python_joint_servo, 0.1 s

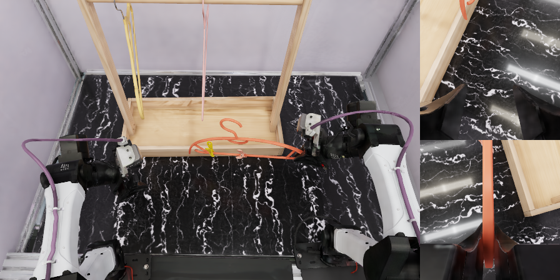R joints -7 63 61 -69 -53 -70, 216 -214 206, 30 77 -57, 94 -32 5, 9. L joints 7 57 50 -60 55 68, 206 212 180, 33 -79 -52, -94 -34 -8, 64. Camera -182 40 960, 53 -3 -85, -7 -100 -1
right.servo_j([-0.122, 1.102, 1.063, -1.199, -0.923, -1.219])
right.gripper.move(0.009)
left.servo_j([0.127, 0.990, 0.867, -1.039, 0.967, 1.179])
left.gripper.move(0.064)

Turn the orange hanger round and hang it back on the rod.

right.servo_j([-0.091, 1.244, 1.079, -1.397, -1.144, -1.564])
right.gripper.move(0.000)
left.gripper.move(0.065)
